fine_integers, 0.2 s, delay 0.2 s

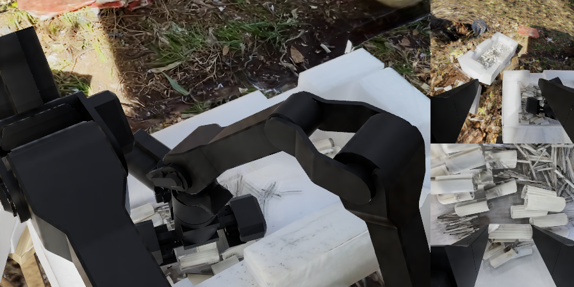R 344 -39 41, 13 -7 -99, -24 -97 3, 55. L 350 154 364, 77 1 -64, 2 -100 1, 86. Camera -127 209 850, 59 -35 -73, -51 -86 0
34443,-3874,4098,30625,-3663,2046,5525,34967,15363,36368,28415,287,13386,8600

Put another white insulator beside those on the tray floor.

34457,-4416,6781,30583,-3708,2142,4676,34967,15364,36371,28418,276,13392,8600
